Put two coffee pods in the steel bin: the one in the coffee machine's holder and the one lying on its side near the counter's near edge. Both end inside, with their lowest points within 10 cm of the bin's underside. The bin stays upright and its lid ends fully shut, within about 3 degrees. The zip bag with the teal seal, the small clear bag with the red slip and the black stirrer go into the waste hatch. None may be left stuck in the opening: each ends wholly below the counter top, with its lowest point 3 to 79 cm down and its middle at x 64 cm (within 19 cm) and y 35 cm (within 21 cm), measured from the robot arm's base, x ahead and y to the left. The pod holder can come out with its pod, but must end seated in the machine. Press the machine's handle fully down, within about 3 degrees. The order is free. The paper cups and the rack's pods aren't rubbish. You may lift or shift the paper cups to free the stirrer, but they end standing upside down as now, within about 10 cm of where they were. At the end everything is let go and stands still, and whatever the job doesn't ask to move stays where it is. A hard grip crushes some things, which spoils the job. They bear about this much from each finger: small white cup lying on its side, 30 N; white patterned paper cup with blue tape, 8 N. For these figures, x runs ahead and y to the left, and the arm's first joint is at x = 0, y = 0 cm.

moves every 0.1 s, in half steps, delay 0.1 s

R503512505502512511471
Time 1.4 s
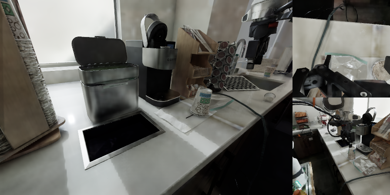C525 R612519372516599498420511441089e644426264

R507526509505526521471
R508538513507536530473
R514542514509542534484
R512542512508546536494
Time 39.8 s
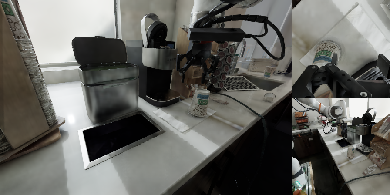C525 R548532362501600505401501511071e627427277

R564496557503468505500
R563498559503468505500
R563498561503468505500
R563498561503468505500
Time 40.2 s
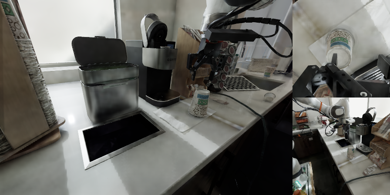C525 R561531369500600505400501498071e630427276

R563498563503468505500
R563498563503468505500
R561500562505466505500
R561502564505466505500
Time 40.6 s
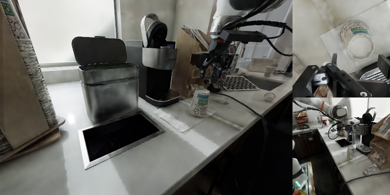C525 R573531377499600504401500484071e632427276

R561506564505466505500
R562510567505468505500
R560518570504468503500
R557526572504468503500
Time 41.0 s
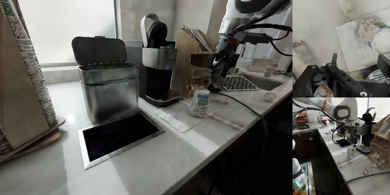C525 R584532384497600504404499471071e634427278

R555534576504466503500
R552540579504466503500
R549544583504466503500
R547546585504468503500
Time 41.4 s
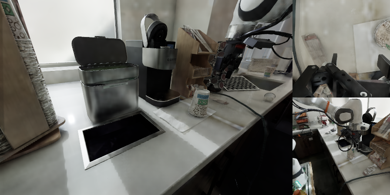C525 R596536390496600504410498457071e634427282

R545550586504468503500
R545552588504468501500
R527538573504476501500
R523536571506478501500
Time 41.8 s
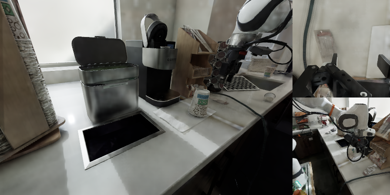C525 R605543397496600503416498446071e634429288

R519532568506478503500
R522532566506478503500
R515524559504482503500
R513524557504484501500
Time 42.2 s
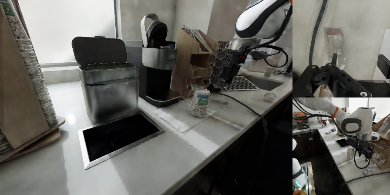C525 R610547402495600503420498439071e634431293

R508520554504484501500
R506520554506486501500
R506520552506488501500
R506518550506488503500
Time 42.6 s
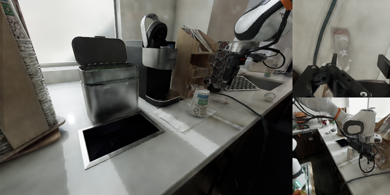C525 R613549405495600503423498436071e634432296

R507518548504488503500
R507516548504488503500
R505516547504488501500
R501514545504490501500
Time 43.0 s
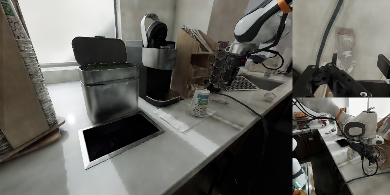C525 R615551407495600503425498433071e634433298

R496512540504492501500
R494510538504494501500
R494508536504494501500
R494506536506494501500
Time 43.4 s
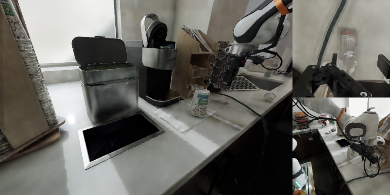C525 R615552407495600503426498433071e634433299

R495506534506494501500
R495508530504494503500
R495506519
R494504511
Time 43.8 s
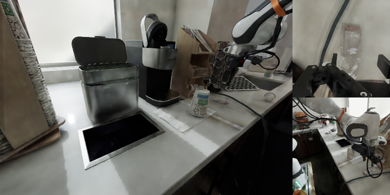C525 R615552410495600505427499431071e633434301

R495500505
R496498499
R498496498
R501498496
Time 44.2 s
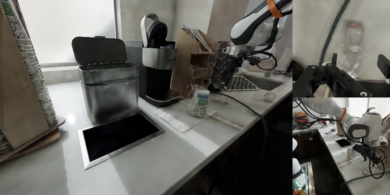C525 R615553412494600505428499430071e633435303

R501498496
R501498494
R501498494
R501498494
R501498494
R501498494
R501520494
R499542494
R499564496
R496580497
R498564500
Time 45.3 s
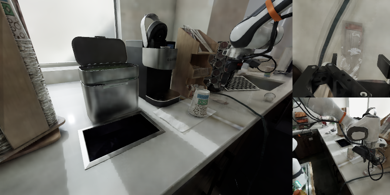C525 R615556412493600505428499431071e633435303

R498560502
R497552504
R497550504
R497538504
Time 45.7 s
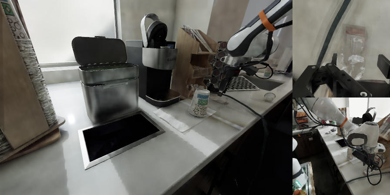C525 R615565411494600505428498431071e632438308

R498536502
R498532502
R498530502
R498530502
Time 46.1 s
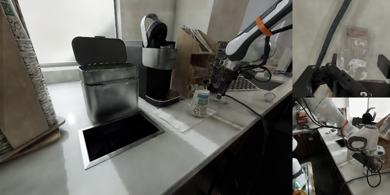C525 R614570411494600505428499431071e632439310

R498530502
R500530502
R500530502
R500524502
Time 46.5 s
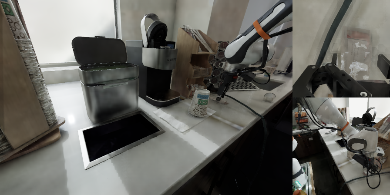C525 R614572411494600505428499431071e632440311

R498518502
R498512502
R498510502
R498508502
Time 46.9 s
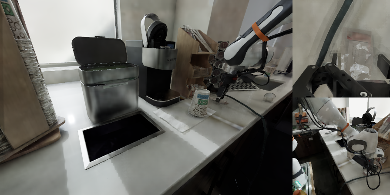C525 R614574411494600505428499431071e631441312

R500508502
R500508502
R500506500
R500504500
hold
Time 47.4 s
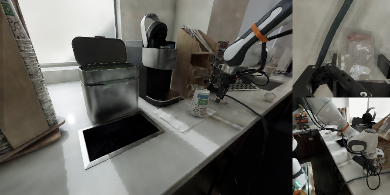C525 R614575411494600505428499430071e631441313

hold
hold
hold
R500498500500498498460
R500498500500498498460
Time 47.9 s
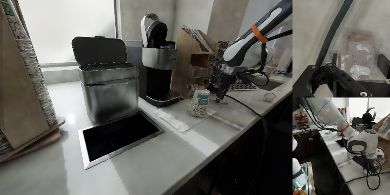C525 R614575411494600505428499430069e631441313

R500498500500500498460
R500498500500500498460
R500498500500500498460
R500498500500500498460
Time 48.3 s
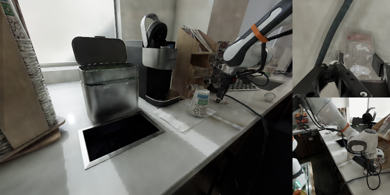C525 R614575411494600505428499430051e631441313

R497458493500500498460
R492418485
R489378478
R487354466
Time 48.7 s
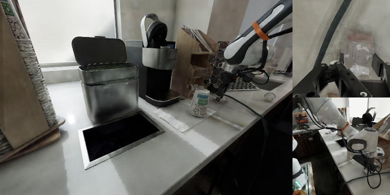C525 R613571412493600506429499430051e632440310

R488346460
R491348456
R493354456
R493358456
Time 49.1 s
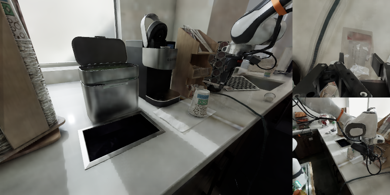C525 R611549409493600506429500429051e633433298

R497402467
R500444478
R502480486496504497490
R504500490494504497490
